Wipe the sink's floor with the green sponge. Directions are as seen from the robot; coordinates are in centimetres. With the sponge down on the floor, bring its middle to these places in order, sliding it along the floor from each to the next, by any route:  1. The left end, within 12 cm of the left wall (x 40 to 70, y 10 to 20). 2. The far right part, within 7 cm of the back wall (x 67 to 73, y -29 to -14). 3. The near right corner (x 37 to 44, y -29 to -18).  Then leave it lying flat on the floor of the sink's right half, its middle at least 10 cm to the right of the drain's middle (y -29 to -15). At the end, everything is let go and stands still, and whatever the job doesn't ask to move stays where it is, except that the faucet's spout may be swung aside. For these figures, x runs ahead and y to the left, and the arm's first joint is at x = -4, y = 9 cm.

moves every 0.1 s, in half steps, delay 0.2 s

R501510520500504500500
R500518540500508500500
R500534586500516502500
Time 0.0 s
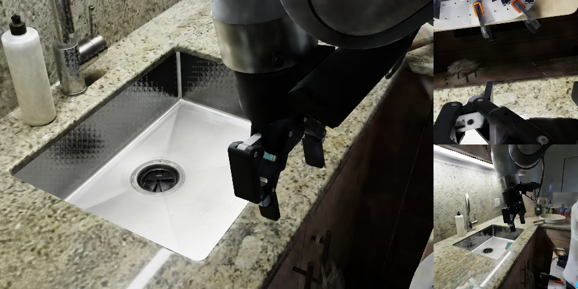C538 R516599359522597495439510421087e616506338

R500548626502524504500
R500556664502532504500
R501560684502536504500
R502558694500542504500
R502556698500544502500
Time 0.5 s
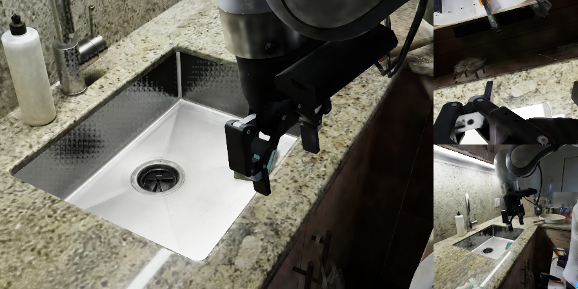C538 R516605377519598493428508431087e611505339

R500554698502546502500
R494550701502548502500
R490552703502550502500
R488556703502552502500
R488566703502552500500
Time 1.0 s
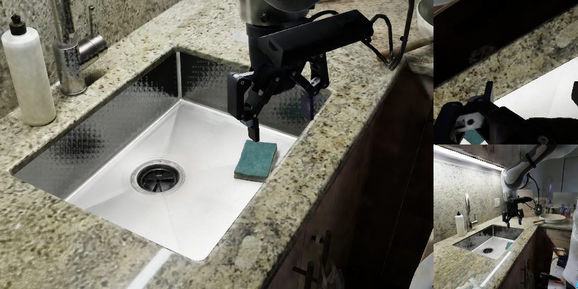C538 R518616411511599488411505455087e595501349

R490576701502552500500
R488590695502552500500
R487604691500552502500
R483622675500550502500
R482638665498548504500
